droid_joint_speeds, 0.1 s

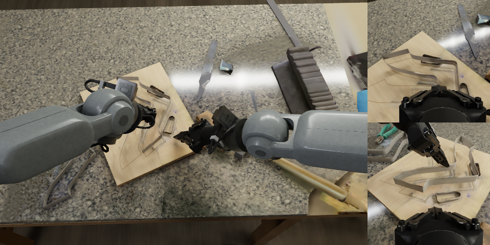R joints 41 38 -95 112 92 -19 4, 512 -28 28, 41 58 -70, 82 -58 0, 0. L joints -51 -61 97 -96 -131 25 -28, 593 31 63, 50 -28 -82, -48 -87 0, 2. Camera 119 26 856, 46 -9 -88, -19 -98 0

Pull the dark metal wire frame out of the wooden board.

[0.07, -0.03, 0.02, 0.04, 0.05, -0.06, -0.01, 1.00, -0.03, 0.29, 0.13, 0.28, 0.28, 0.22, 0.46, 1.00]
